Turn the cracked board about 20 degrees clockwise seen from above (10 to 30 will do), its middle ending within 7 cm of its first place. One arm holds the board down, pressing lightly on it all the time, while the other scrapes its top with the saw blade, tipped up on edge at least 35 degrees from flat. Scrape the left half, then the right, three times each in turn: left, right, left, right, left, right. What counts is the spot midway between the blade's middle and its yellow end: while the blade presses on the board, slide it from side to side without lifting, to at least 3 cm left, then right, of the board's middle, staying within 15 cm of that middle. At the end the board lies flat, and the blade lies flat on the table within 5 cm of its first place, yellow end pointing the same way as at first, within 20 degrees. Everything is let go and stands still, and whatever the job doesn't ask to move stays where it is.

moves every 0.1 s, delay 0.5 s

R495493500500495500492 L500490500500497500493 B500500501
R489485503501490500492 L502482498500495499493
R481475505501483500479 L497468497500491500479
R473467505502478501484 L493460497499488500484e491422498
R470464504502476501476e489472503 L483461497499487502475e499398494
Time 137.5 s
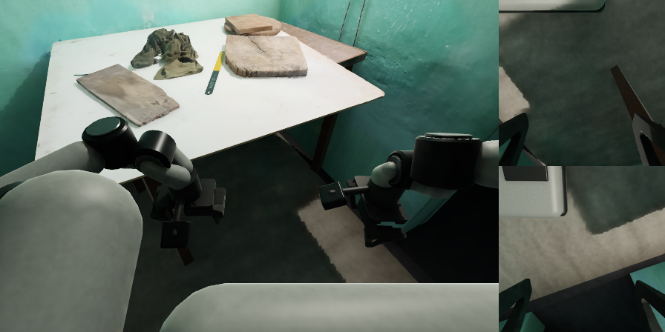C546 R562617320499600497501503600089e617528270 L474617323504600497400504501089e411559265

R472464504502476500484e488471504 L472462499500487503485
R474462508503476499475 L464465502501487503476
R474463509503476500485 L461472501500486502485
R474465506502476500476 L458477499500485502475e523446479
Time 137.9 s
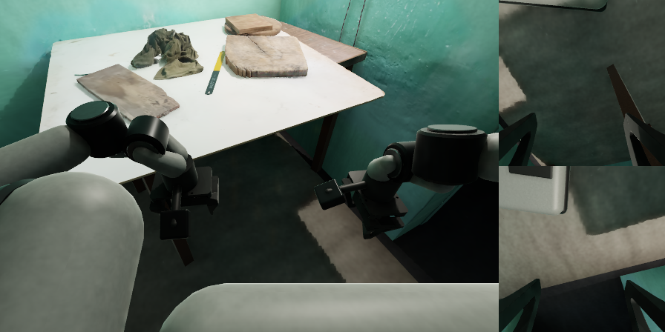C546 R557612321500600497486503599068e616525270 L474607323504600499401504491069e410548264

R474466505501477500485e488481507 L459477499500486501484e521458480
R478471504501480499484e487480506 L466480499500489501484
R481473505502483499493 L472484499500490500493
R486481502501488500490 L484489497499494498490
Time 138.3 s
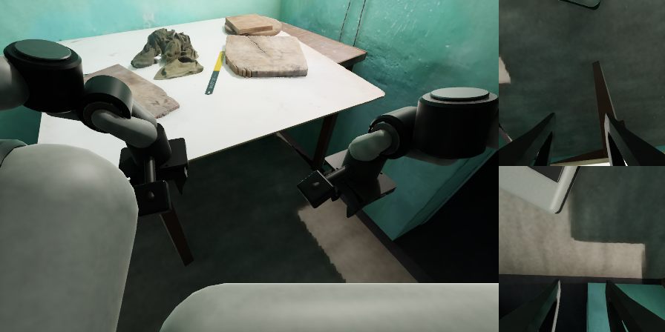C546 R545599321500600497452502588035e612516271 L463593324501600500404501473037e413513259

R491486503501492500500 L488492498499496498500
R496492501500496499500e495491500 L497497498
R498495501e495492499 L502501497
R499496502 L504502497
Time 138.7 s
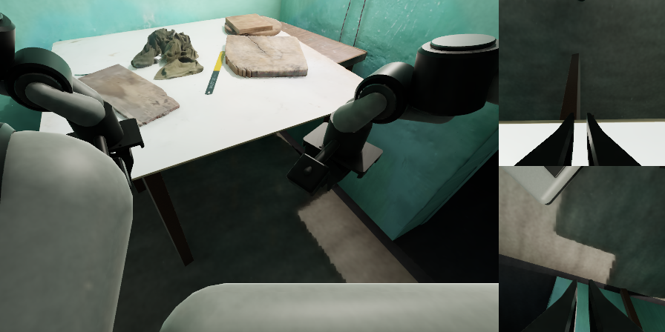C546 R536587323500600499428500569007e609511273 L447584325498600501411499455007e420497252

R498497502 L503502497
R498498502 L503502497
L503502497
L503501498
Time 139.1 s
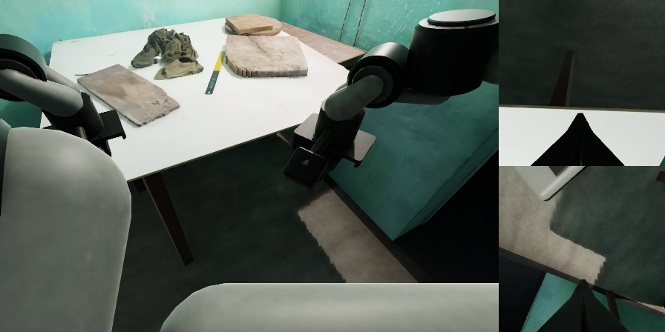C546 R533583323501600500422501562000e607509275 L442581325498600501413498451000e422495250

L502501498
hold
hold
hold
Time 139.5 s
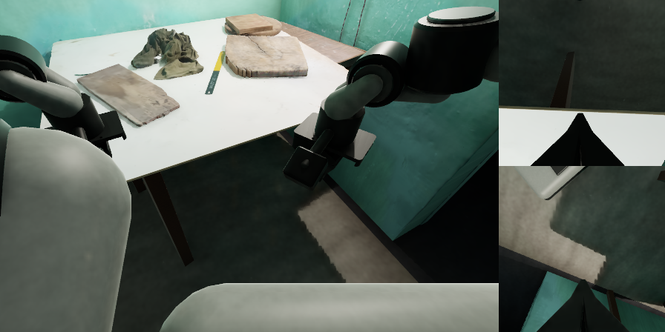C546 R533583323501600500421501562000e606508274 L442582325499600501413499451000e422495250

hold
R500493500e500493499 L500493500e500492500
R500486500e500486499 L500485500e500485500
R501481501e501481500 L499481501e499481500
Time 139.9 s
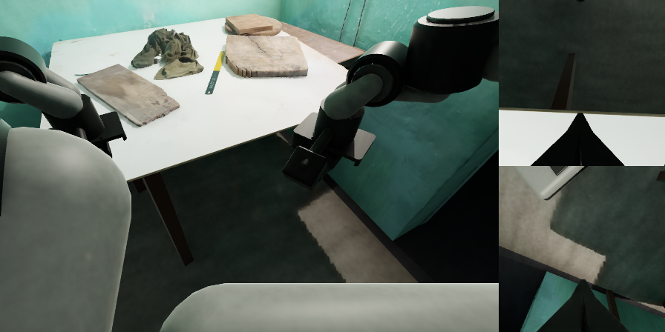C546 R533583323501600500421501562000e606507274 L442582325499600500413500451000e422494250

R501479500e502478501 L499479501e497478500
R501479500e502477502 L498479501e496477501
R501479500e502476503 L498478502e496475501
R501478499e502476502 L498476502e497475501
R501478499e502477501 L500477503e497476501
R501480500e502478502 L499479502e497478501
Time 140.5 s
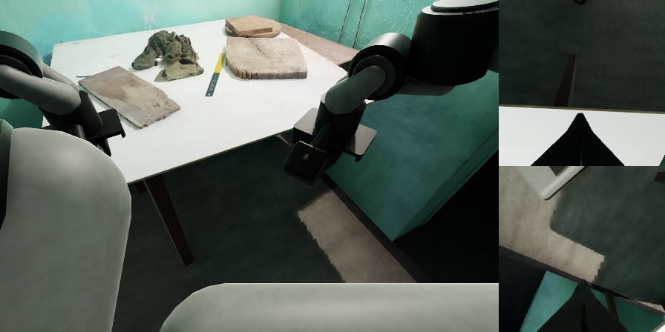C546 R532580323500600500421500562000e606505274 L443579324500600500413500451000e423492250

R501479500e502477503 L499478502e496476501
R501478499e502477502 L498477502e497476500
R501480499e502478502 L499479502e496477501
R501479499e502476503 L499478501e496475501
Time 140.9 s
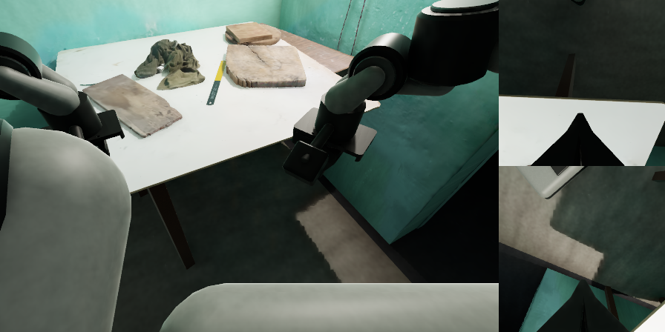C547 R532579319500600500421500561000e605505270 L442579318500600499413500450000e423491244

R501478499e502476502 L499476502e497475501
R501480500e502477503 L499479502e496477501
R501479499e502476503 L499478501e495475501
R501478499e502476502 L499477502e496475501
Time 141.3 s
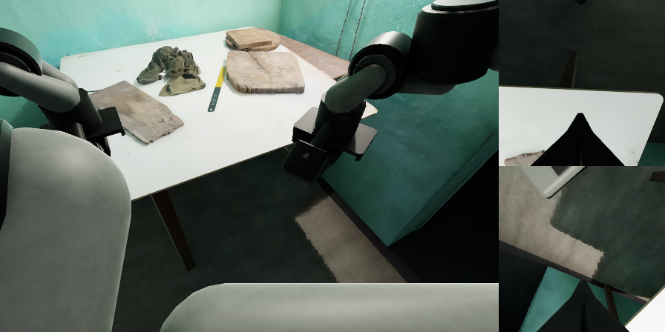C546 R532579322500600500420500561000e606505273 L442579321500600500414500450000e423492247

R501478499e502477502 L499477503e497476500
R501480500e502478502 L499479502e497477500
R501479499e502477503 L499478501e497476500
R501478499e502477502 L499477501e497476500
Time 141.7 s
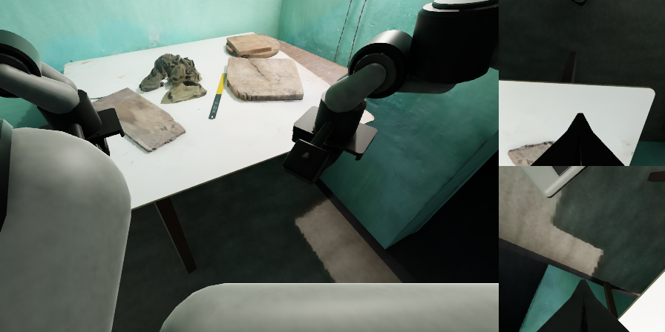C546 R531577321500600500420500560000e605503273 L441577319500600499414500448000e423490245

R501480500e502478503 L499479502e496477501
R501479499e502476503 L499478502e496475501
R501478499e502476502 L499477502e497475501
R501483499e501482501 L499482502e498481500
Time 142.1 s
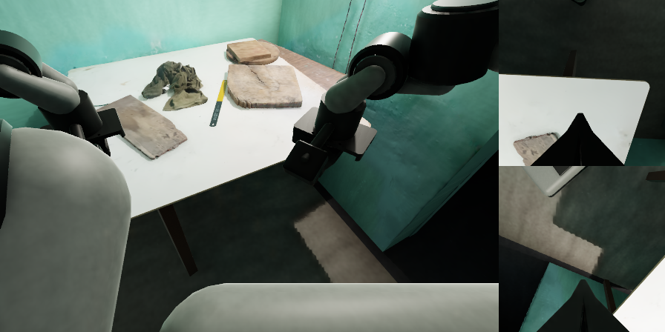C547 R530579321500600500420500560000e604505273 L440579320500600500414500449000e421492246

R501492499e502490502 L499491502e497490500
R501497499e502495503 L499497500e496494501
Re502496504 L500498501e495495501
Re502496504 L500498501e495495501
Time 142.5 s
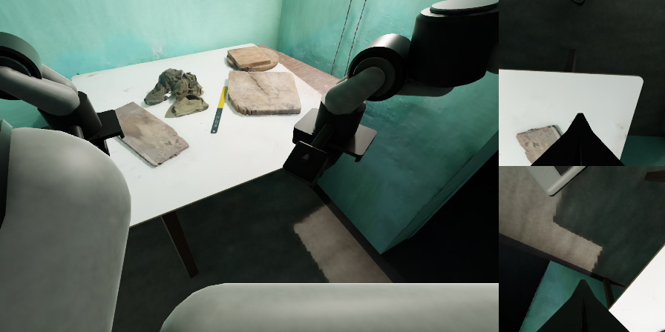C546 R527578318500600500421500561000e601504269 L437577317500600500414500450000e418491243

Re502496504 Le495495501
Re502496504 Le495496501
Re502496504 Le495495501
Re502496504 Le495495501
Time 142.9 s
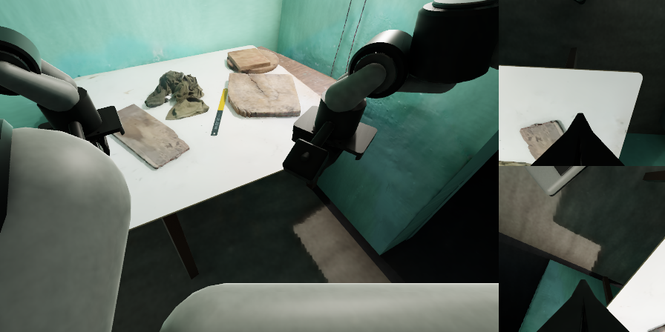C546 R529580321500600501420500560000e603506272 L440579320500600500414500450000e421493246

Re502496504 Le495496501
B505500499
B510500498
B515500497
B518500496
B519499495
B519499495
B519499496
B519499496
B519499496
B519499495
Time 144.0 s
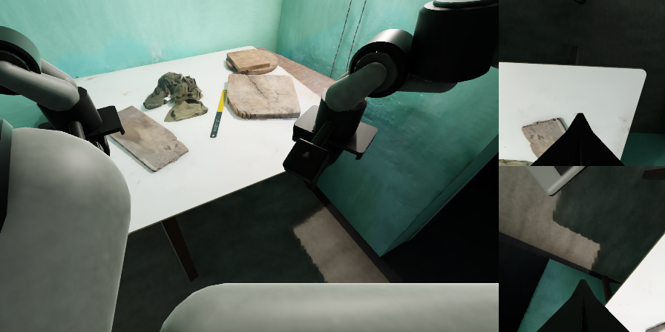C546 R531580322500600501420500560000e605506273 L441579322500600500414500450000e422493247

B519499495
B519499495
B519499495
B519499496
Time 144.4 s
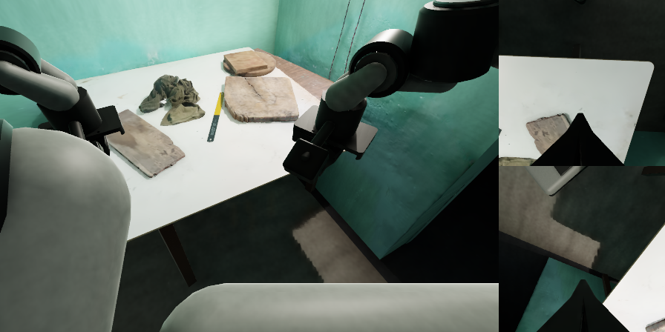C546 R531577320500600501421500561000e605503270 L442577320500600500413500450000e422490245

B520499496
B520499495
B520499495
B519499495
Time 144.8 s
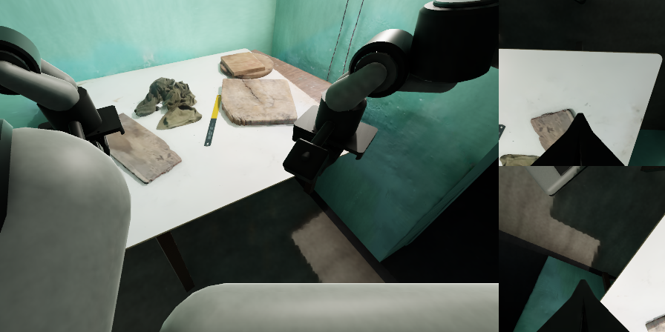C547 R534581319500600501420500561000e608507270 L444580319500600500414500450000e425494244

B519498496
B519498496
B519498496
B519499495
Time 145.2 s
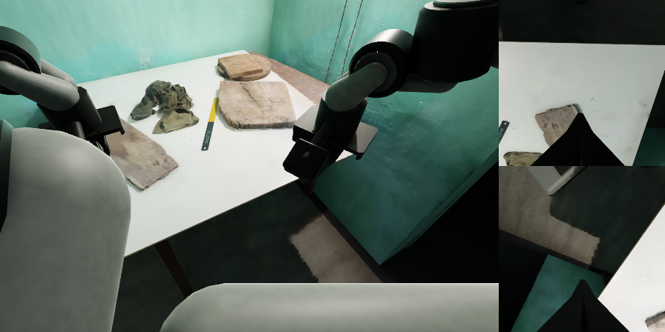C546 R536580320500600501420500561000e610506271 L446579320500600500414500450000e427493245

B519499495
B519499495
B519499495
B520499495
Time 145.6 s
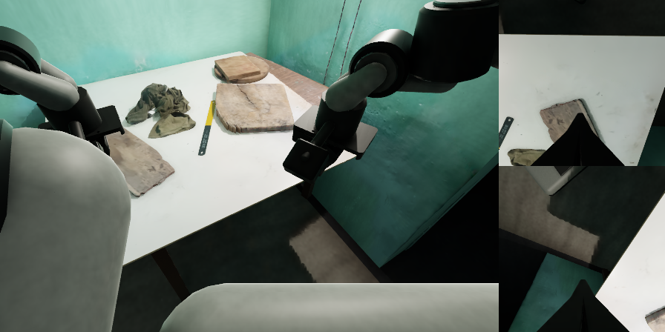C547 R532581320500600501421500562000e605507270 L442580321500600500413500451000e422494246

B520499496
B520499496
B519499496
B519499495
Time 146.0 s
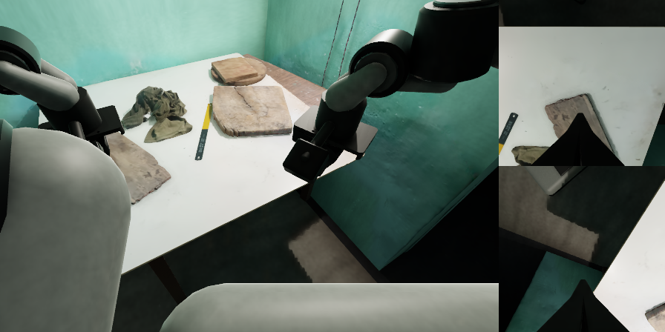C547 R532581321500600501420500561000e606507271 L442580320500600500414500450000e423494245

B519499495
B519499495
B519499495
B519499495
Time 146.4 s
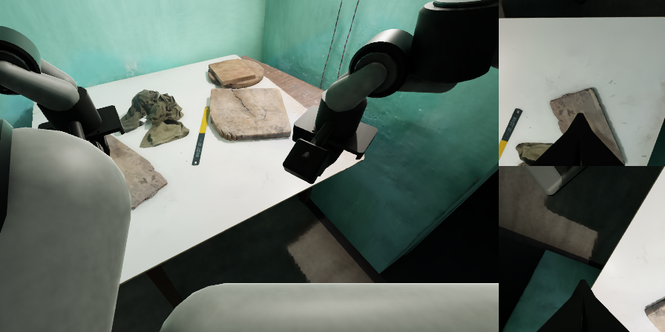C546 R531580321500600501421500561000e605506271 L441579322500600500413500450000e422493247

B519498496
B520498496
B520499496
B520499495
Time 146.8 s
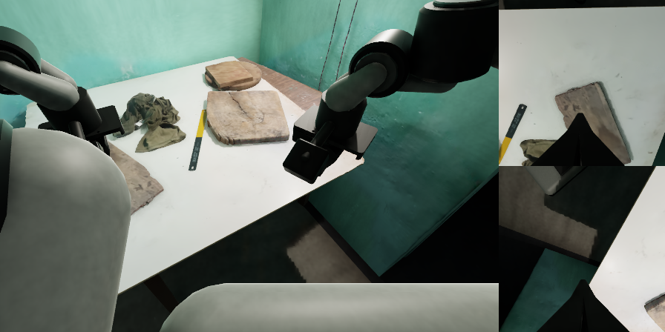C546 R534578321500600500421500561000e608504271 L445577321500600500413500450000e425491246

B519499495
B519499495
B519499495
B519499496
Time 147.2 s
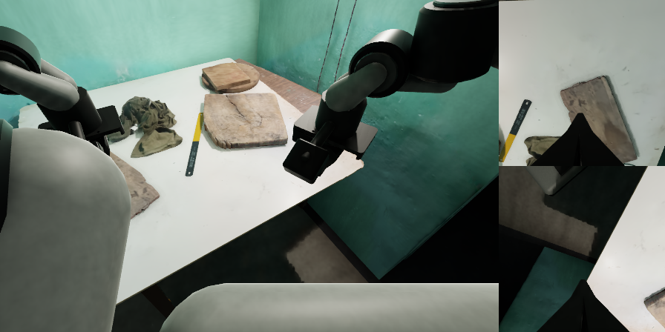C546 R534578322500600500421500561000e608504273 L444578322500600500413500450000e425491247

B519499496
B519499495
B520499495
B520499495
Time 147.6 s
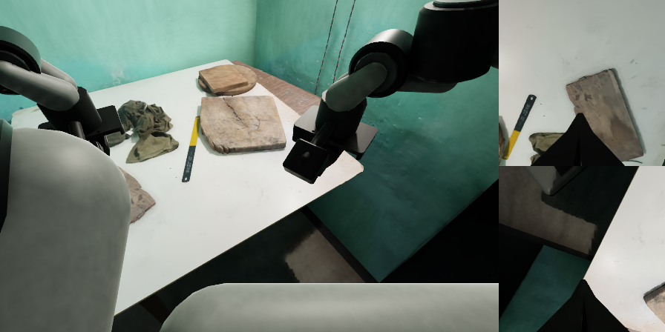C546 R531578320500600500420500560000e605504271 L442578319500600500414500449000e423491244

B520499496
B520499496
B519499495
B519499495
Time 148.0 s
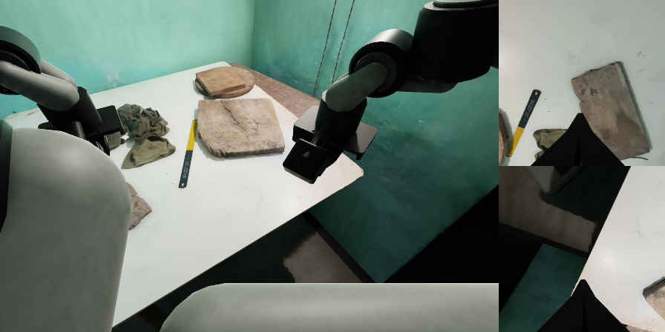C546 R530578321500600500422500563000e602504270 L440577323500600500412500452000e419491248

B519499495
B519499496
B519498496
B519498495
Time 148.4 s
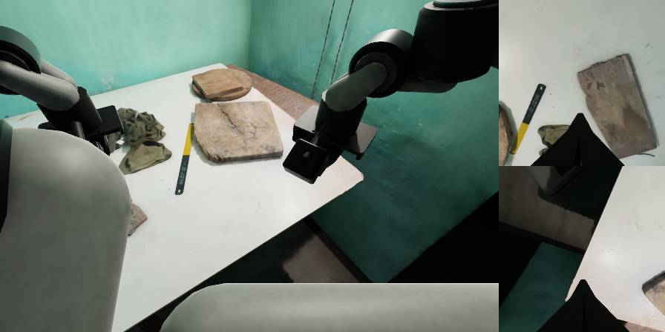C546 R530578326500600500421500561000e603504276 L440577327500600500413500451000e420491252

B519499495
B519499495
B520499495
B520499496
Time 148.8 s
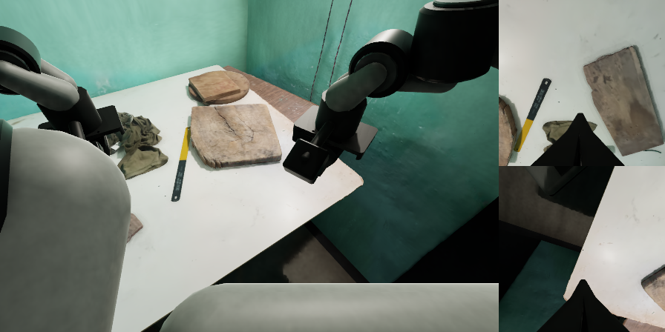C546 R531578319500600500420500560000e605504270 L441577319500600500414500449000e422491244

B520499496
B519499495
B519499495
B519499495
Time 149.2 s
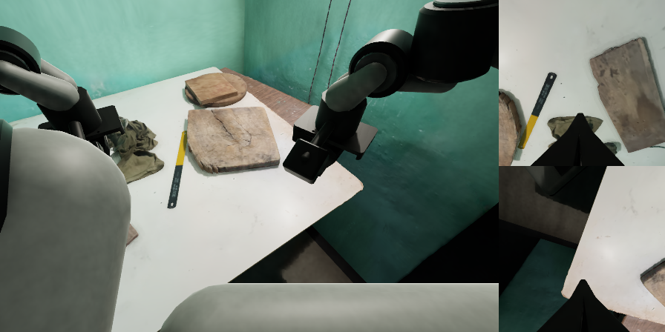C546 R530580322500600500420500560000e604506273 L441579321500600500414500449000e422493246

B519499496
B520499496
B520499495
B520499495
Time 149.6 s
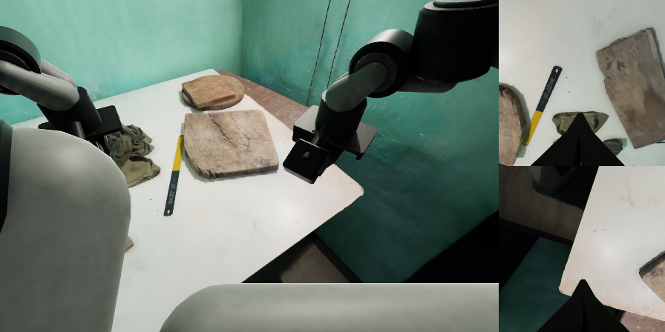C546 R531580322500600500421500561000e604506272 L441579322500600500413500450000e422493247

B519499495
B519499496
B519499496
B519499495
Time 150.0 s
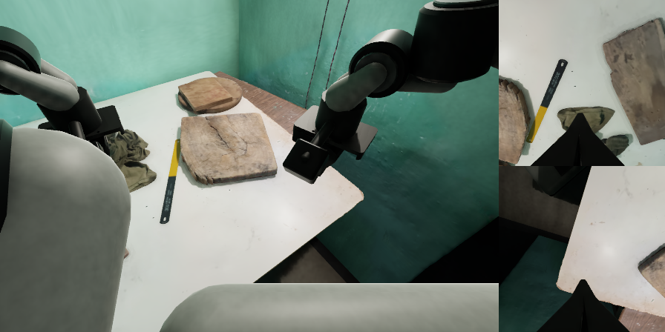C546 R530579322500600500421500561000e604504273 L440578322500600500414500450000e421491247

B519499495
B519499495
B519499495
B519499496
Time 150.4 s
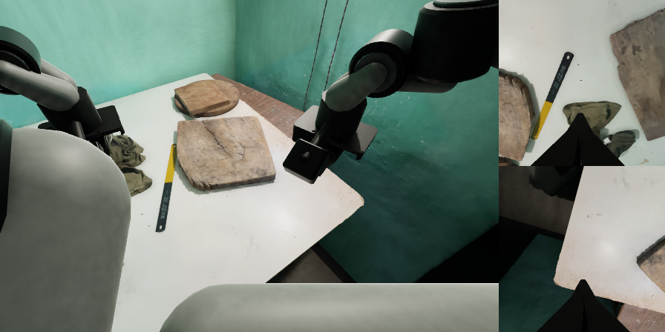C547 R530579321500600500421500561000e603505271 L440579321500600500413500450000e421492246

B520499496
B520499495
B520499495
B520499495
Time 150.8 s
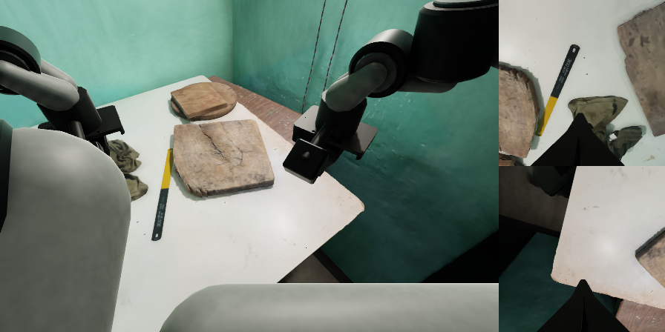C546 R528583322500600500421500561000e602508272 L438582322500600500414500450000e420496247

B519499496
B519499496
B519499495
B519499495
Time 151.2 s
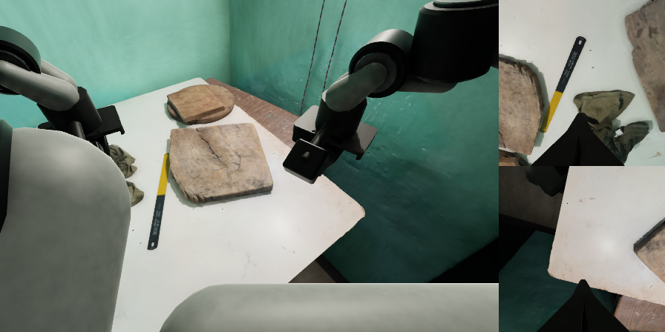C546 R530579321500600500421500561000e604505271 L441578321500600500413500450000e422492246

B519499495
B519499495
B519499496
B520499496
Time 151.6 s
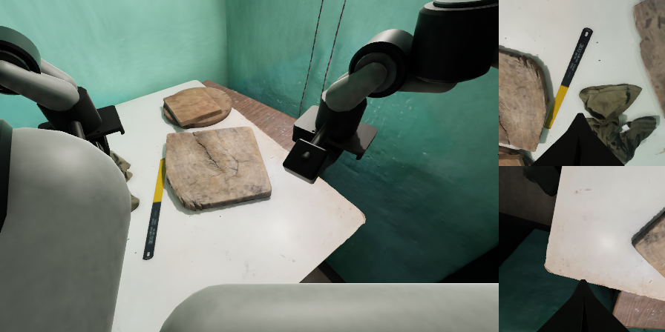C546 R531578322500600500421500561000e604504273 L441577322500600500413500450000e422491248

B520499495
B520499495
B519499495
B519499496
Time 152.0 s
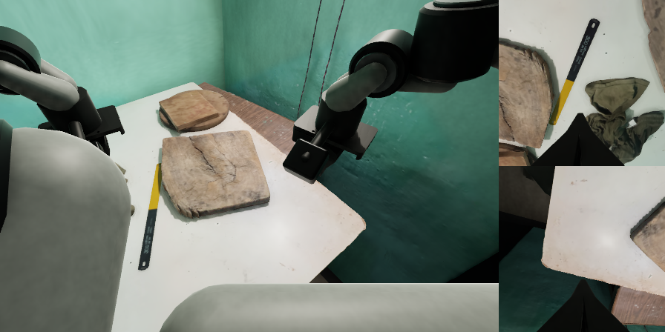C546 R534583324500600500421500561000e607509274 L444582324500600500413500450000e424496250

B519499496
B519499495
B519499495
B520499495
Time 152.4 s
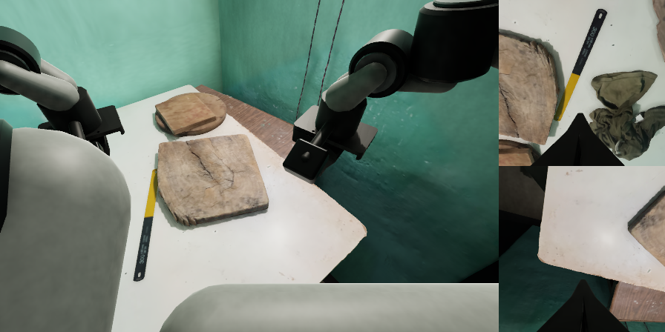C546 R531579317500600500420500560000e605505269 L441578316500600500414500449000e423492241

B520499495
B520499496
B520499496
B514499497
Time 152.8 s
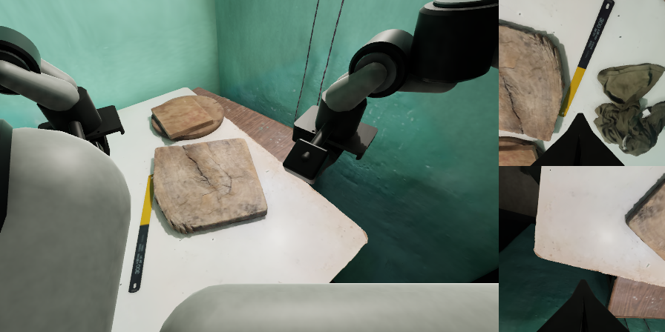C546 R531580321500600500421500561000e604506271 L441579321500600500413500450000e422493246

B509499498
hold
hold
hold
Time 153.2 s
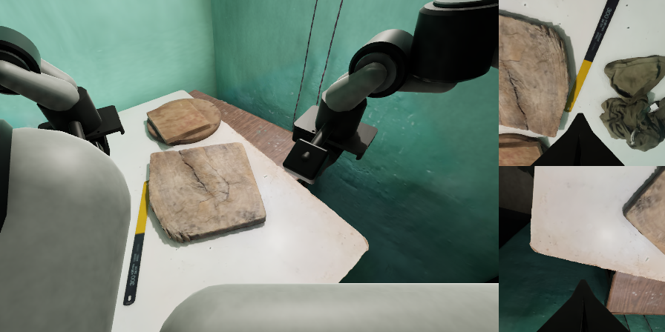C546 R533578321500600500421500561000e607504272 L444578321500600500413500450000e425491246

hold
R496507504501498502500 L496508509501496498500
R494516507501496504500 L492516518502492496500
R489530513501493507500 L487531532503485492500
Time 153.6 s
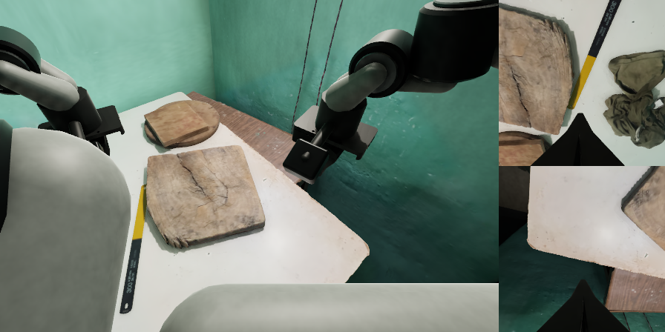C546 R529580320500600500421500561000e602506270 L439579321500600500413500451000e419493247

R485541515501491509500 L487539541504482489500
R482545515501490510500 L485545544504481487500
R481544514501489510500 L487546543505481486500
R481543515501489510500 L487545544505480487500
R482544514500489510500 L487545544504481487500
R481543514500489510500 L487545543504481487500
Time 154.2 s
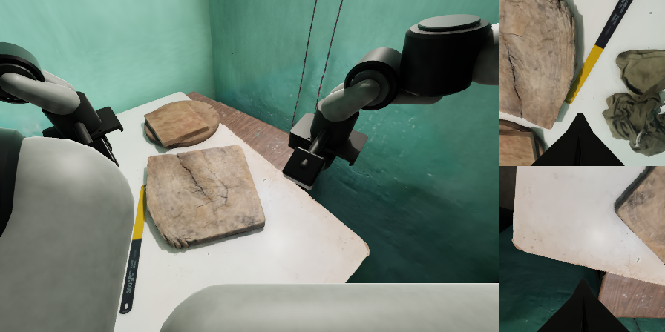C546 R528588323495600502416494555000e605511274 L436587328506600504423507437000e418502249

R481543513501490510500 L487548542504480487500
R481535512501491510500 L491540536503484488500
R484531509500492508500 L495531532503487490500
R487521507501495506500 L498515526503491494500
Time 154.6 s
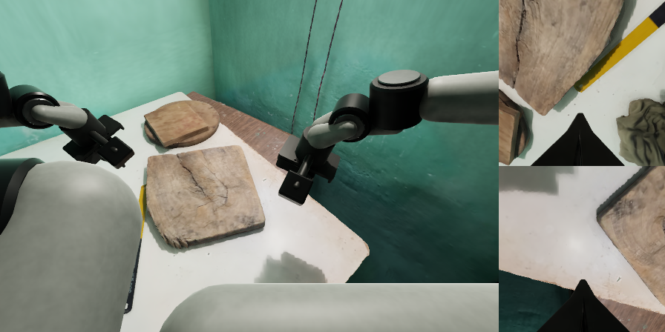C546 R523605330482598502410483541000e603523283 L428603347520597516445525420000e409526257

R490514504501497505500 L499508520503494496500
R493505502500498503500 L500503511502497498500
R496501502 L501501504
R496499501
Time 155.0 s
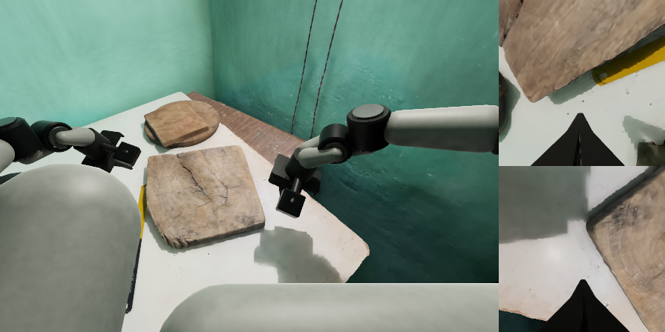C546 R518621335471596500408472529000e599535290 L421622362529592527473535410000e410556261

R497500500
R497500500
R498499500
R498499500
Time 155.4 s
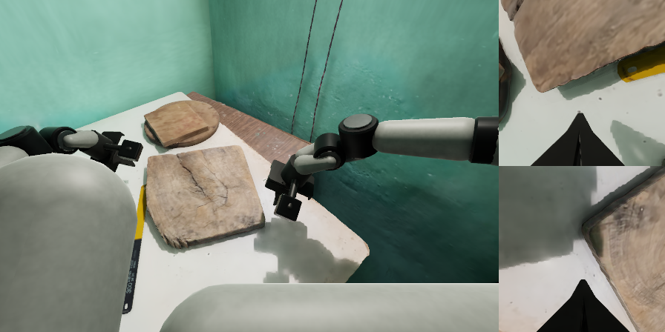C546 R515627337467594499408469525000e597540293 L419626368531590532482538409000e414564265

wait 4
R499505499 L502505501
R499512499 L504511502
R499519498 L504519502
R499521499 L501522500
R496518498 L504517500
R494514497 L507512502
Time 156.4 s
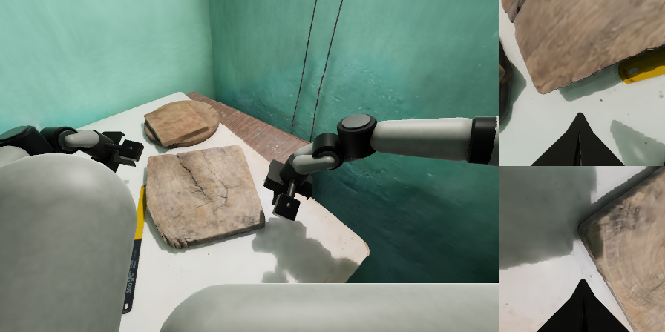C546 R514627337466594499409468524000e597541293 L420626368531590532481538410000e414564266

R490507496 L508506502
R490503497 L509502502
R492500495 L508499504
R494499492 L508500506
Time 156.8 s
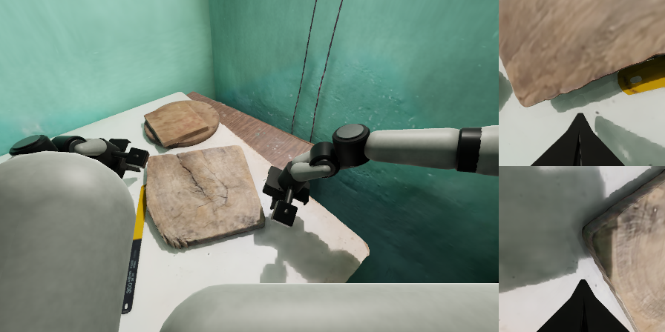C546 R514633338466594499409467524000e595545294 L421633369531590532482538409000e416567267

R496499489 L507499508
R496498487 L508498509
R496498485 L510498510
R495497484 L512498510
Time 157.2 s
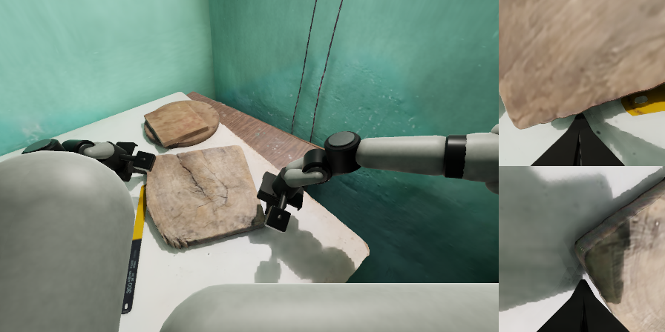C546 R510636337465594499409467525000e594548295 L424636370531590532481538410000e418569268

R494496485 L513498509
R494496486 L513499508
R494496486 L513500507
R493496486 L514500507
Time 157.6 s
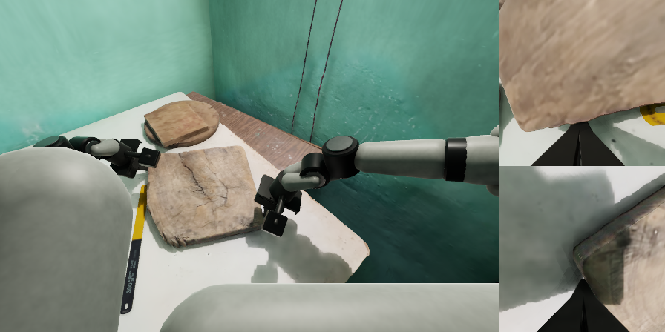C546 R509636334466594500409467526000e594548294 L426635373530589533482539410000e419570270

R493496486 L515500507
R493496487 L515501507
R492496488 L515501506
R492496488 L515500506
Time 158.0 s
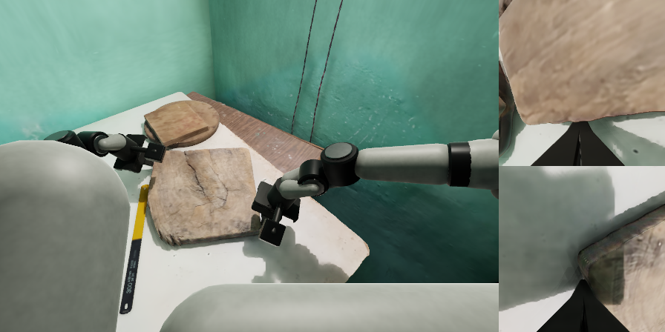C546 R508636329466594500409467526000e595548294 L429635377530589533482540410000e421571274

R491495488 L516501505
R491495488 L516502505
R492495490 L515502503
R492495492 L513502502
